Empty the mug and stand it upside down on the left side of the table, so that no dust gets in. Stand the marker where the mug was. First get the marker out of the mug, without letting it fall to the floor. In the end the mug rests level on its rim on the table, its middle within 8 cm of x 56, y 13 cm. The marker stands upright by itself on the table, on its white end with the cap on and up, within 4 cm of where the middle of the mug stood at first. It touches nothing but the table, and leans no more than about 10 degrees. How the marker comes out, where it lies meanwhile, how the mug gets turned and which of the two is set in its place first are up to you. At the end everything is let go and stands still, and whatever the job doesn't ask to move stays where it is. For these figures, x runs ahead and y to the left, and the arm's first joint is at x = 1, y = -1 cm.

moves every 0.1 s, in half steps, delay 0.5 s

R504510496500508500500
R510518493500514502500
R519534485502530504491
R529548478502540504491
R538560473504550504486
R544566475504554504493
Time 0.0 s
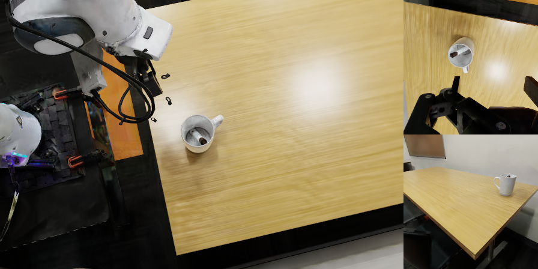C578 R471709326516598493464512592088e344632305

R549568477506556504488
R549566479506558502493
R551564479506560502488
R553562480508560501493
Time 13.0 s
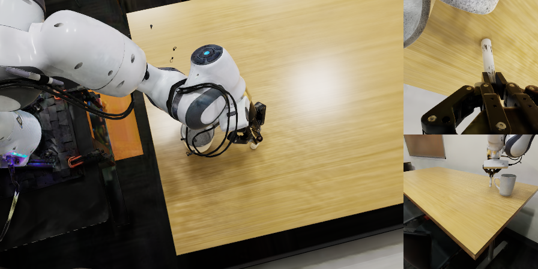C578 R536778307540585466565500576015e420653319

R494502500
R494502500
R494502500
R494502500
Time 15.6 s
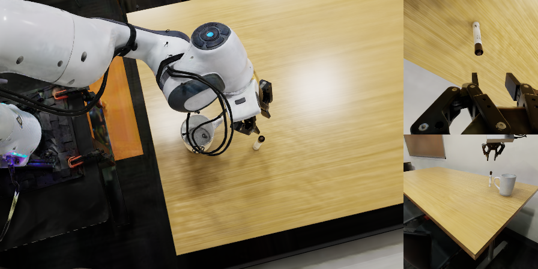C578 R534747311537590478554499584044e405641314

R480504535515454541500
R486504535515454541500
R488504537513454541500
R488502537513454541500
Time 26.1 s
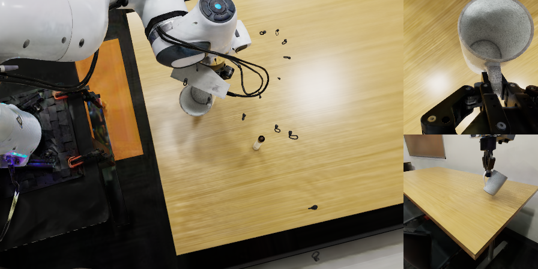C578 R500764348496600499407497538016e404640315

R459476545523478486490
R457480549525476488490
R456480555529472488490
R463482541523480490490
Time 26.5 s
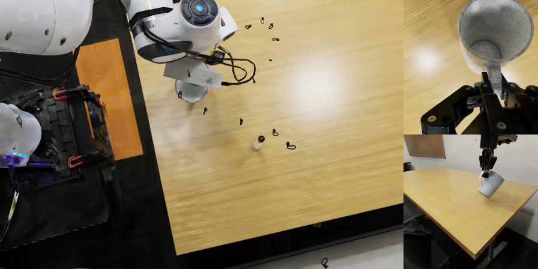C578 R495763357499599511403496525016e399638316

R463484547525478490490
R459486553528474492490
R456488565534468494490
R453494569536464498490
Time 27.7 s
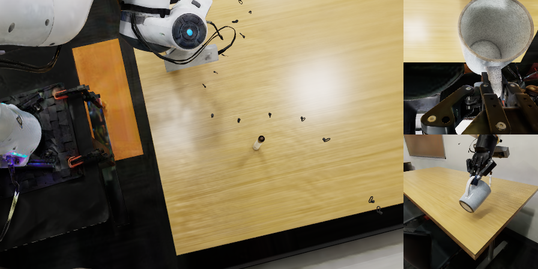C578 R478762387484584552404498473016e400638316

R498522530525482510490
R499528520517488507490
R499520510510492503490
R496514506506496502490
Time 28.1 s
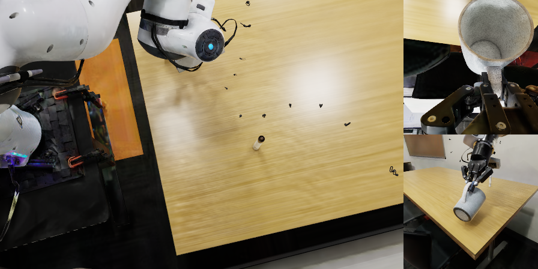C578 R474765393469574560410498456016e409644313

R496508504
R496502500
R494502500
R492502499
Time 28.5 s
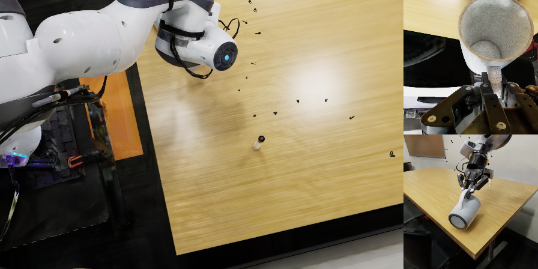C578 R474771398458563565415499447016e421653310

R492502499502498498522
R492500499502498498522
R492500499502498498522
R494500498502498498513
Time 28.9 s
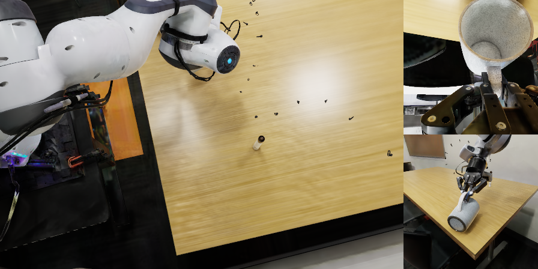C578 R474773399457562566416499446016e423656310

R496496498491498493500
R496494496483500487500
R498492496469500480500
R498490494458502473500
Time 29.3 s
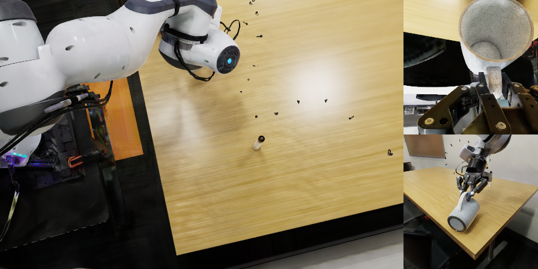C578 R474773399457561566416499446030e423656310

R495486492448504469500
R493482488444506466500
R493484482444506466500
R494484476443508464500
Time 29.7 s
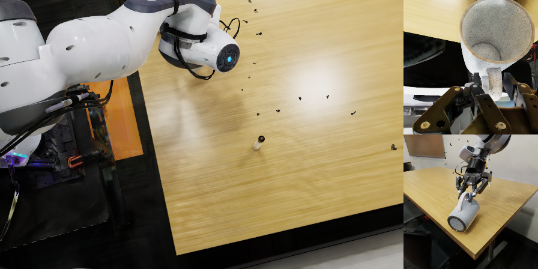C578 R475774399457564564417501444039e423655311

R498486472445508464500
R500488472447510463500
R500486474449510463500
R502486478451510463500
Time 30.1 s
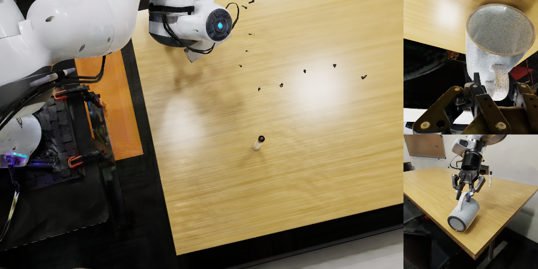C578 R475774400466580549418500442039e417650317

R503484480453510463500
R503484482453510461500
R503484484455510461500
R503484484455510463500
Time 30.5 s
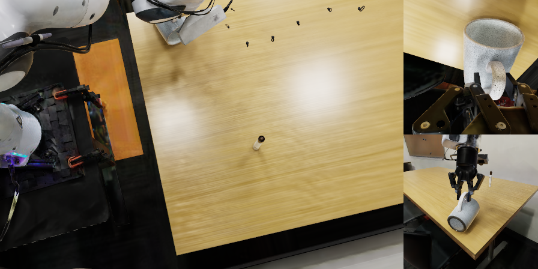C578 R475774399480595525419498441039e409645324

R501482484455510463500
R505480484455510463500
R509478487455510463500
R511482491455510463500
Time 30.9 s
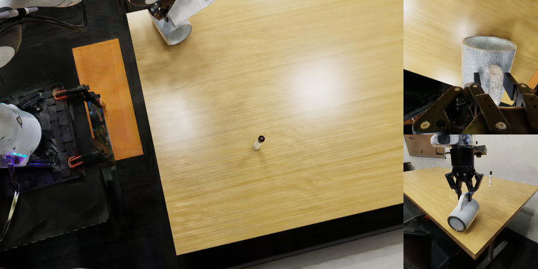C578 R476774397497600500419498442039e404643331

R514488495456510465500
R516494499456508465500
R518498501458508465500
R518500503462508465500
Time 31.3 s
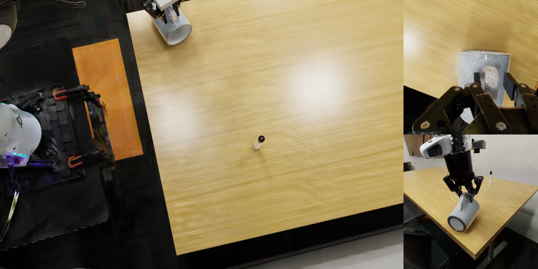C578 R475774395514596477419498442039e401643337

R516498503468508468500
R516496503474508474500
R514494503485508481500
R514490505493506486500
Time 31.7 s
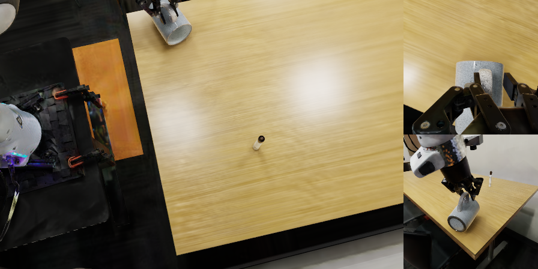C578 R475772393528585455418497442039e400646344

R514488503499506488500
R512486501501506490500
R508486501501506490500
R506488502501506492500
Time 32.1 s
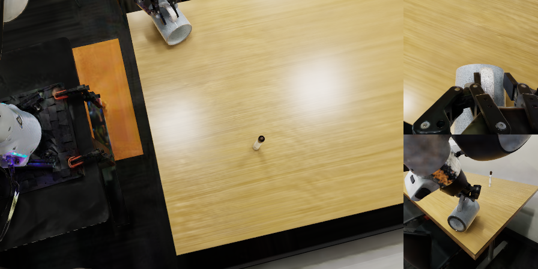C578 R475774393538572441418496443039e401651352

R502490502501504492500
R500492502
R500496500
hold
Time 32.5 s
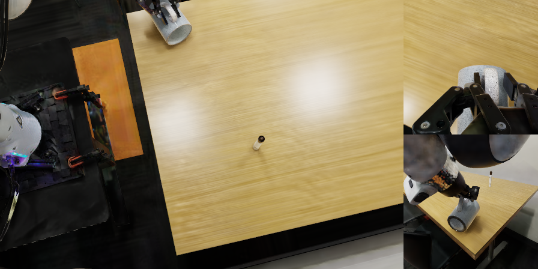C578 R476774393539570440418497443039e402652354

hold
hold
hold
hold
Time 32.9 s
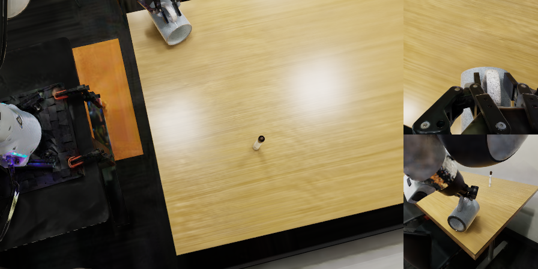C578 R477773394540569439416500445039e401652354

hold
R498498500500500502462
R498498500500500502462
R498498500500500502465
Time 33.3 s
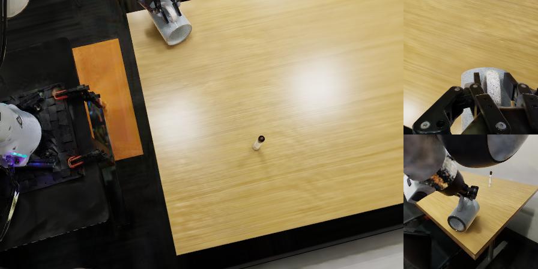C578 R477773394540568439416501445039e401652354

R498496500500500502475
R498496500500500502484
R498496500500500502484
R498496500500500502484
R498496500
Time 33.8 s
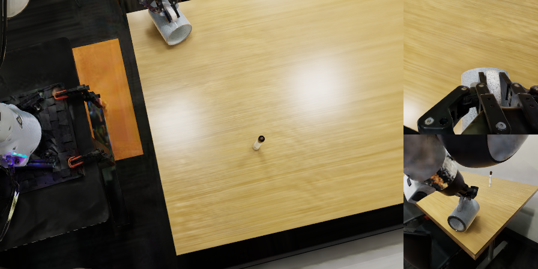C578 R477773394540568439416501445021e401652354

R503494492509500507490
R509492483517500513490
R516492473530500522490
R519492461542500527490
R519492453548498531490
R517490451550498531490
R513494453550498531490
R509498457552498531490
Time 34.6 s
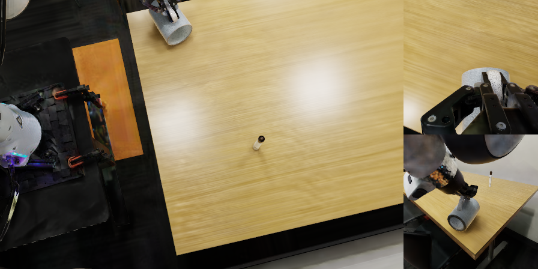C578 R478772393538571441416500446016e401651352

R509504461552496531490
R512506465552496529490
R514510467552496527490
R516512469552498527490
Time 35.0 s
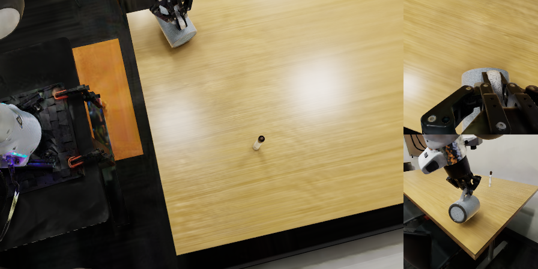C578 R484772386526587457415499447016e402646342

R516516471552498527490
R520520473552498527490
R524528476552500525490
R527536482552500525490
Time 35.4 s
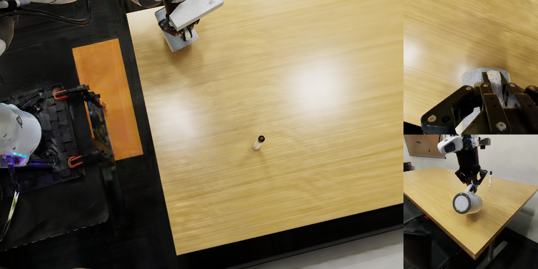C578 R487773379510597480416497446016e403642331

R529544486552500527490
R532546492552500529490
R532546496552500531490
R534548498552500533490
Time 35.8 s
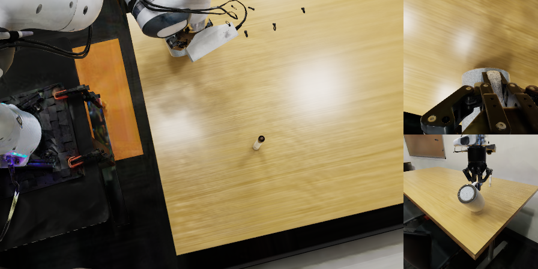C578 R489774372494600504416497446016e406643323

R534546502552500531490
R533544508550502529490
R529536514542502523490
R525530518535502518490
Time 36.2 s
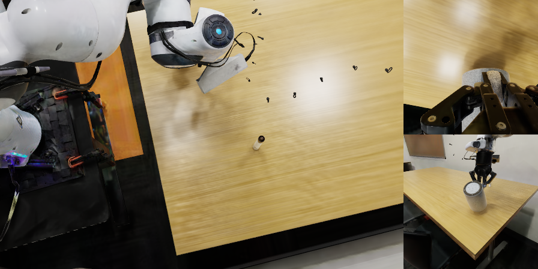C578 R491779366481595527416499445016e413647316

R521524521529502514490
R517518521527502512490
R515514519523502510490
R515512517521502511490
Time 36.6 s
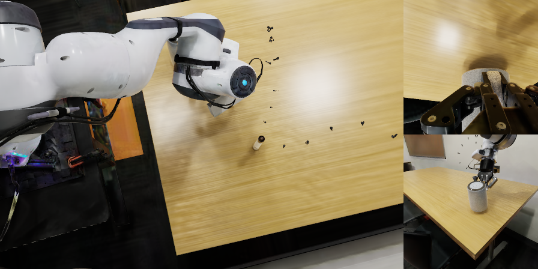C578 R493786362468583545417498445016e423656307

R513514515521502511490
R513514515519502509490
R511510513517502507490
R509506513514502505490
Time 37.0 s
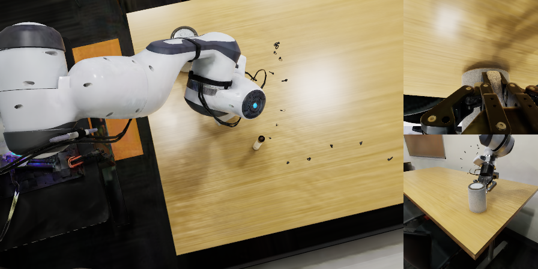C578 R494790363463576554417498445016e429664303

R509502513510504503490
R509502513510504503490
R507500514508504503490
R507500514508504503490
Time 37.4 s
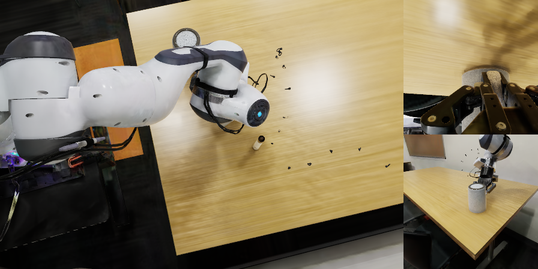C578 R495792363460572557417498444016e432668301

R505502512508502503490
R503502508506502502490
R502500504
hold
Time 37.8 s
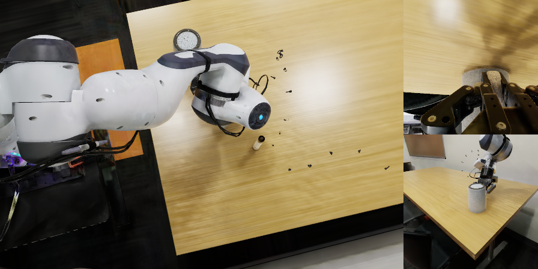C578 R495792363460570559417499444016e433669300

hold
hold
hold
hold
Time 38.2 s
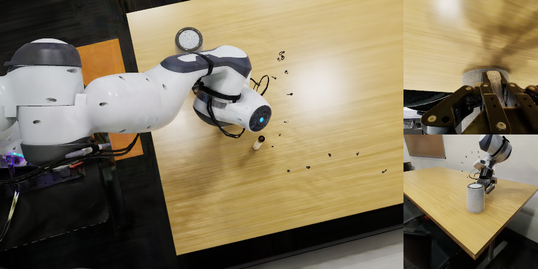C578 R496793364460568562416500446016e433671299

hold
hold
hold
hold
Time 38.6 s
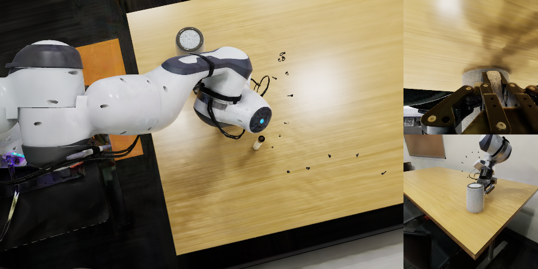C578 R496792365460567562416500446016e434672299

R498500498498498500528
R498498498498498500528
R498498498498498500528
R500502496498500500518
R500504496498500500509
R498506496
R509488481
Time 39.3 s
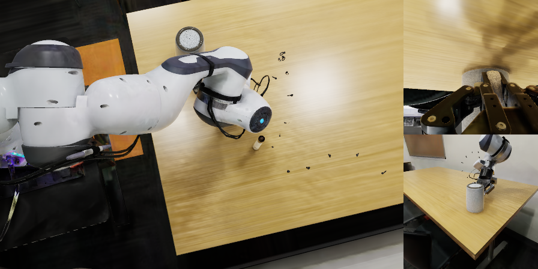C578 R496792365460567562416500446021e434671299

R518468467
R531434450496502498500
R538408435494502498500
R538382435488506495500
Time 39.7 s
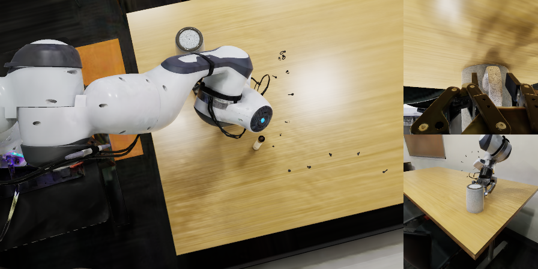C578 R496791365459567562416500445045e433671299

R532368440481510493500
R534368438473514490500
R533374432467516488500
R537412419463518486500
R538452409459520487500
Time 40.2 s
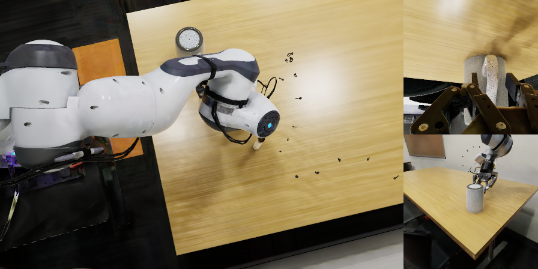C578 R500784361460567563416501445045e432669298

R532486418463520490500
R539510419463522488500
R547520419461522487500
R547522427463520488500
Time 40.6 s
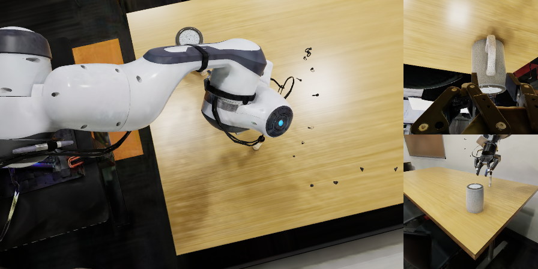C578 R509761352469575559413503451045e423658299

R549516425463520488500
R557512420461522487500
R555508426463520486500
R561506424463522488500
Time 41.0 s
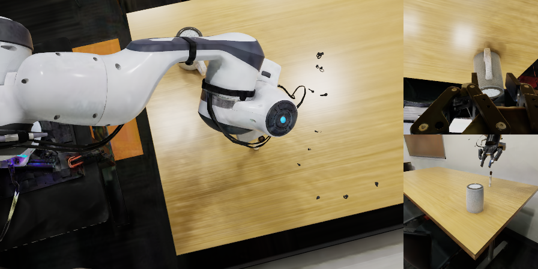C578 R514755340478585549409501458045e418652300

R565506419461522489500
R563508426465520488500
R562516432467520490500
R558524442469518490500
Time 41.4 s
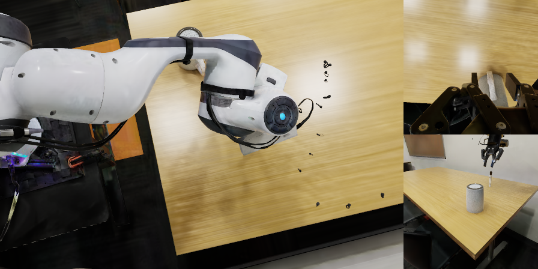C578 R520757329486592536406500466045e418651301

R555530448471516492500
R553534458475514492500
R546530469481512493500
R542532473483510493500
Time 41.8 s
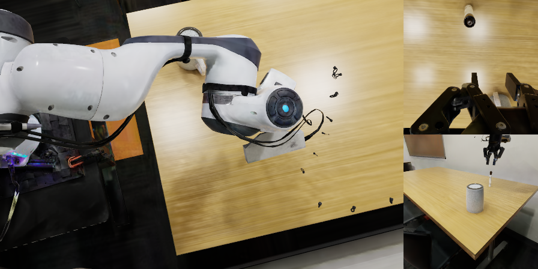C578 R527756318493597522403499474045e418651303

R538532475486508495500
R539532477486508495500
R537532479488508495500
R537532481487508493500
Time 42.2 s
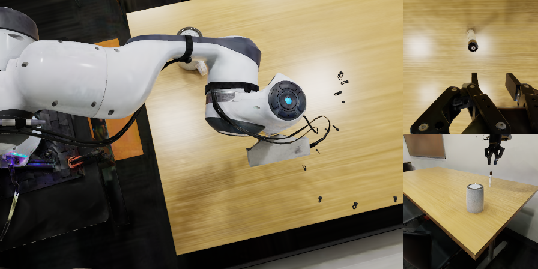C578 R530757312496599512402498480045e419652304

R537532481487508493500
R533530484488506495500
R531526488490504495500
R529522490492504495500
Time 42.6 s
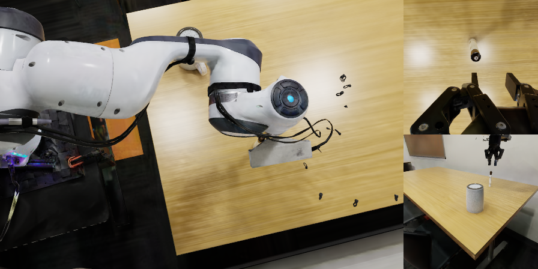C578 R532759309497600507401498483045e421654305

R527518490494504494500
R527518490494504494500
R525518490494504494500
R522516495496502496500
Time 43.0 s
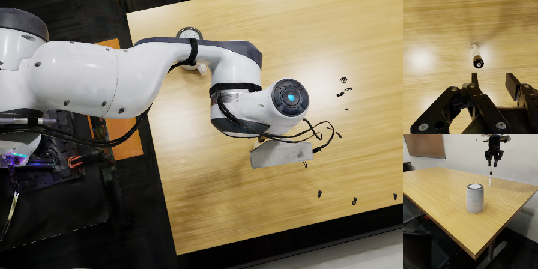C578 R534761307497600504401498485045e422655305

R516512497
R510506499
R504500498
hold
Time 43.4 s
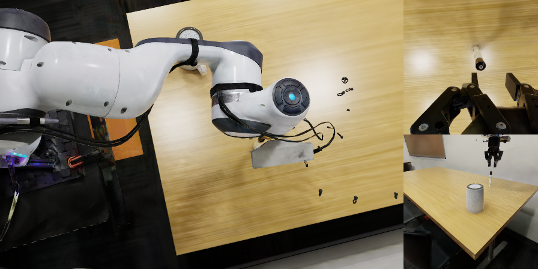C578 R535761307498600502401499486045e423656305

R498496500
R496496500
R494498500
R494498500
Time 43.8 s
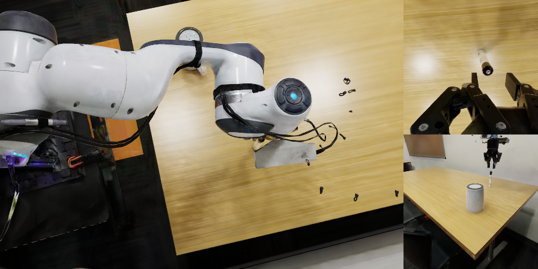C578 R537764306500600501401500486045e425657306

R494498500
R494498500
R494498500
R494498500
R494520500
R494540498
R496540498
R500550498500500500495
R504550498500500498495
R504550498
R504546498
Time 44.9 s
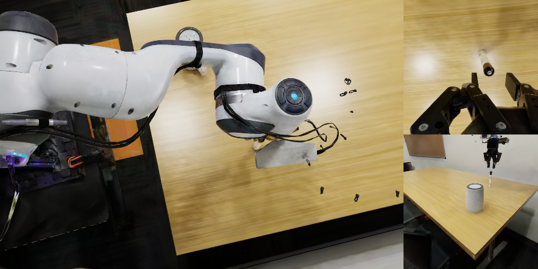C578 R538764306500600501401500487045e425658305

R504536498
R504528498
R504526498
R504526498
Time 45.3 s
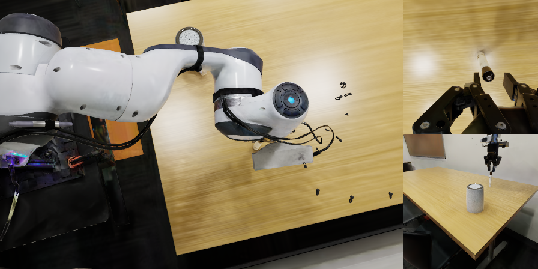C578 R537770306499600501401499487039e426659305

R504528498
R504530500
R504524500
R504520500
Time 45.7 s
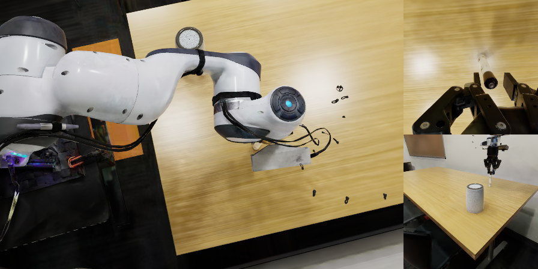C578 R537774306499600501401499486039e427661305

R504514498
R504510498
R504508498
R504508498
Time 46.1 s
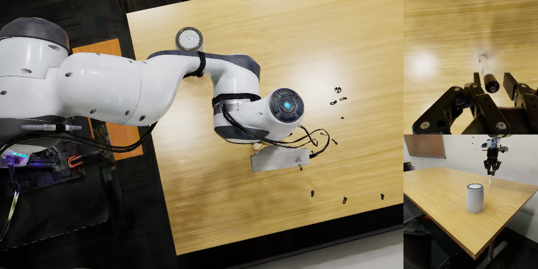C578 R537777306499600501401499486039e428662305

R504508500
R502508500
R502506500
hold
hold
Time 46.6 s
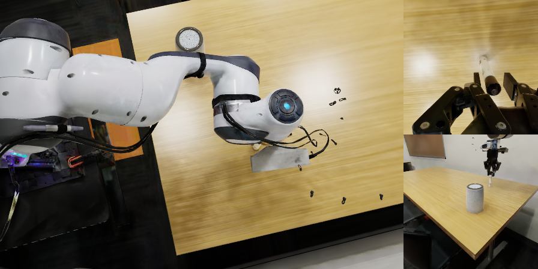C578 R537778306499600501401500486039e428662305

hold
hold
hold
hold
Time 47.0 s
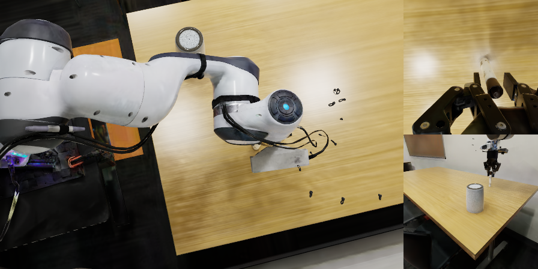C578 R537779306500600501401500486039e429663305

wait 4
R500496500500500500461
R500496500500500500461
R500496500500500500464
R500496500500500500474
R500496500500500500483
R500496500500500500484
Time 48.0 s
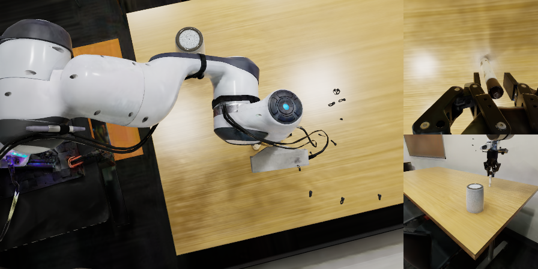C578 R537779306500600501401500486039e429663305

R490470501500500500484
R480446501
R452438505
R418440510
